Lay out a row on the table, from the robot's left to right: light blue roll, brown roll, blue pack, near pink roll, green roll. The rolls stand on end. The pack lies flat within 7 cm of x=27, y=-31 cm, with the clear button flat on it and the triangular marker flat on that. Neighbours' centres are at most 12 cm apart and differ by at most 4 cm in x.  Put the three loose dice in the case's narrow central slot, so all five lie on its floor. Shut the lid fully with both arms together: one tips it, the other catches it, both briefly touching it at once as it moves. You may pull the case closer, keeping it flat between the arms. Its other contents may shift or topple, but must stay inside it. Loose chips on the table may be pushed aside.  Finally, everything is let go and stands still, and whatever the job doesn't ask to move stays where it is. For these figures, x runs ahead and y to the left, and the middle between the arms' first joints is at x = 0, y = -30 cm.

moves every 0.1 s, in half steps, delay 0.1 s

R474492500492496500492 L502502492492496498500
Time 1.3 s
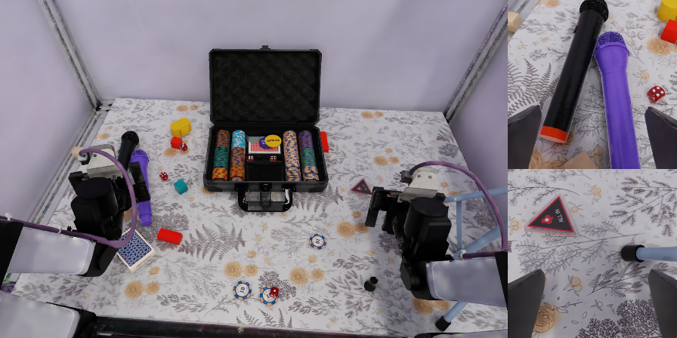C550 R582661361517531594599496484087 L422654374477517596597499523087

R450486499486492503492 L501502486484492497500
R424476501480488505493 L503502480478488493500
R412462509478490507500 L501492480475484489500
R418468505474494506500 L499492482475482489500
R422488497468496504500 L497502476469482488500
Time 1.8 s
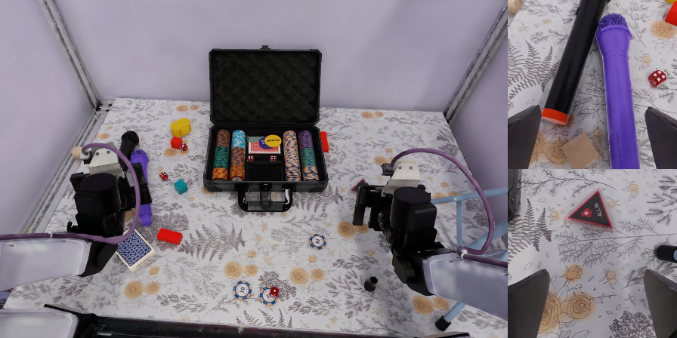C550 R568657362506540591600496496079 L423654371474529592596500527087

R423500489466498504500 L496508472467480488500
R421502489466498504500 L496508470465480488500
R445502493474500502500 L497502476475484491500
R446504495474500502500 L494500474475482489500
R442504496474500500500 L494500472475482489500
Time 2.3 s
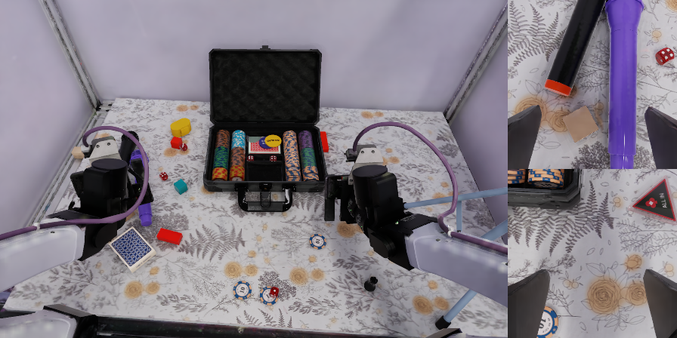C550 R553658360498556583600496505079 L424657366469547583594502534087

R422498499472496502500 L498492474475480487500
R434494500478498501500 L499488480483484489500
R438494498478498501500 L499492476481482489500
R436498496476498499500 L496498472477482487500
R418496497472494500500 L498492474475480485500
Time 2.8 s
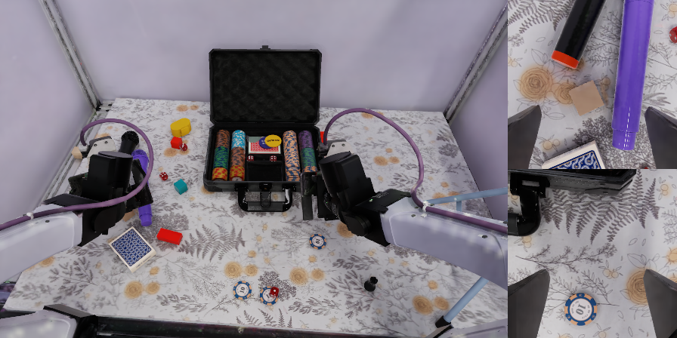C550 R540658360494568573599497511079 L424657362467560573591501541087

R432494498478496499500 L499492482481484489500
R436496494476496499500 L503500476477484487500
R433498490474496498500 L502504472475484485500
R413498491472492498500 L504500472473482484500
R427498490478492499500 L503496478479486485500
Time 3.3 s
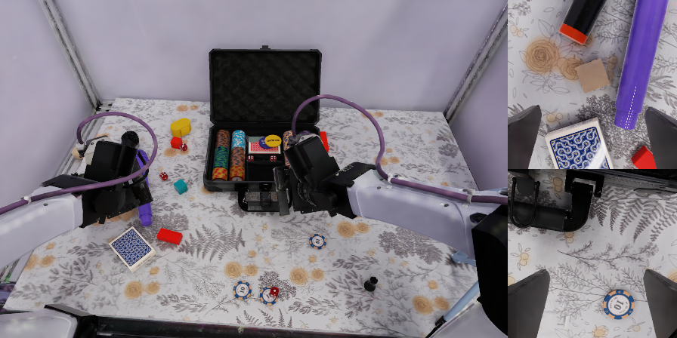C550 R524658361491577563598497518079 L425657358466571561588502548087

R431500486476492499500 L500498474479484485500
R435500486472494498500 L498500472477484483500
R415494493470492496500 L500498472475480482500
R431496490476492497500 L501496478481484483500
R433500480474492496500 L503496476479484483500
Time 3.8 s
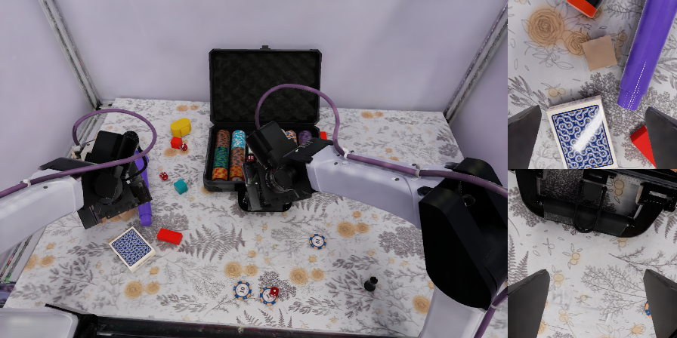C550 R508658362487585551596498526079 L425658354467581548584501554087

R437504478469492492500 L502498472477484481500
R417500485469490492500 L502496472475482480500
R435502484476492493500 L503496476481484483500
R446512471473492492500 L504496472479484483500
R458512472473494490500 L504496474479484483500
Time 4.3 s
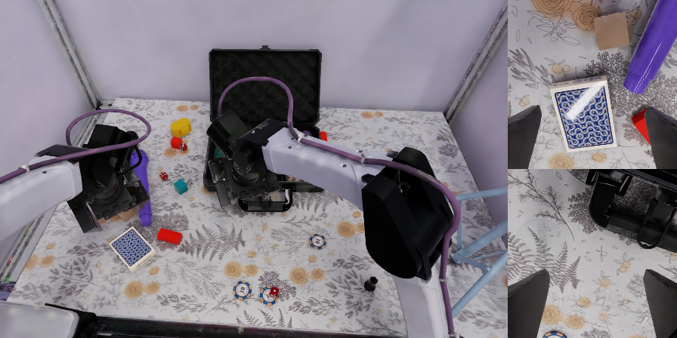C550 R495660361487592538594499534079 L426659350472589535580501560087

R449508483475494491500 L505494476479484481500
R455512483477494491500 L503494478481484483500
R476510473481496491500 L503494482487488487500
R486506475484498493500 L503494482487488487500
R489502479486500493500 L503492484487488487500
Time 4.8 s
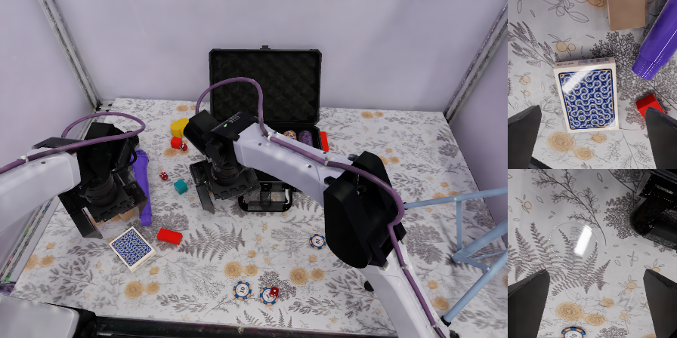C550 R486662360489595528592500538079 L427660346478594525576501565087

R483500487488500495500 L503492484487488487500
R481506487490500495500 L503492486487488489500
R487510481488500495500 L503492486487490489500
R491506481490500495500 L501490488489490491500
R495500484492500496500 L501492486487488489500
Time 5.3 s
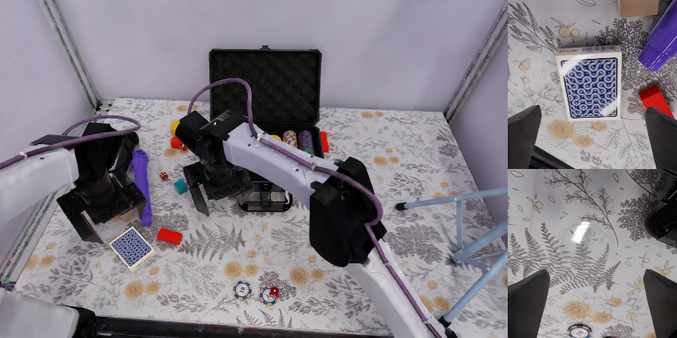C550 R483664360489597524592500540079 L427661344482597518573501568087

R499498488494502496500 L503492484485488485500
R501496488 L501492486487488489500
R501496490 L501490490491492491500
R501498490 L502488494496494494500
R499498490 L502488496496496496500
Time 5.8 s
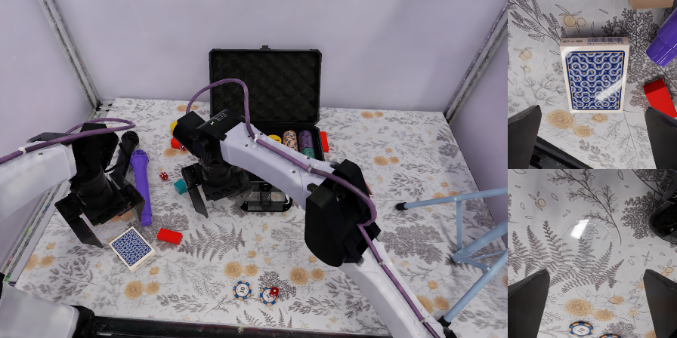C550 R483664360490597522592500540079 L427661342487598512571501570087

R500498492 L500488498498494498500
R498498494 L498488498498494498500
L498490498
L498494498
L500496498
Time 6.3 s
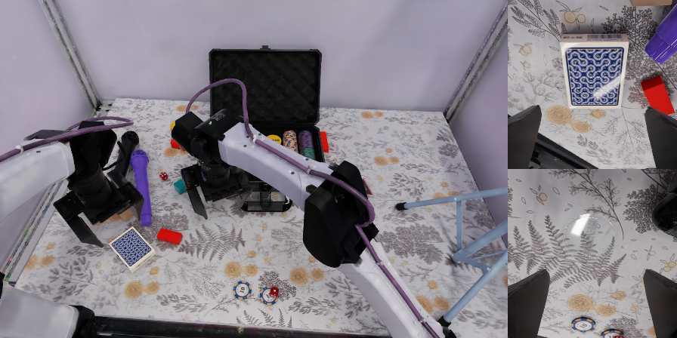C550 R482663359491597521592500539079 L427660342487599511570501572087

hold
hold
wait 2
R496520500 L506522498
R494542498 L512542493
R490564495 L517560491
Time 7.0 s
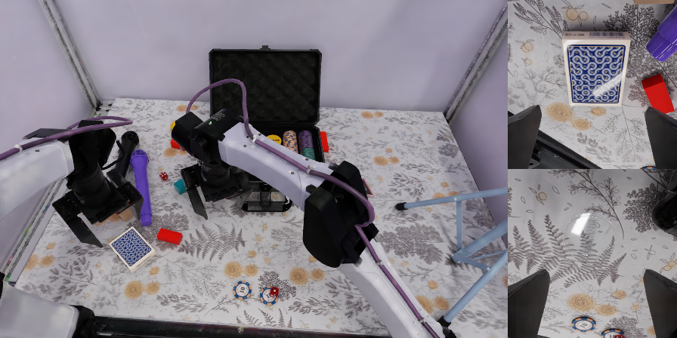C550 R482664359491597521592500539079 L427660342488599511569500573087

R487578491 L519574485
R484560497504500504500 L515564491
R482546503506500508500 L512552499
R487536509506500508500 L506542504
R491532509506500506500 L506540504
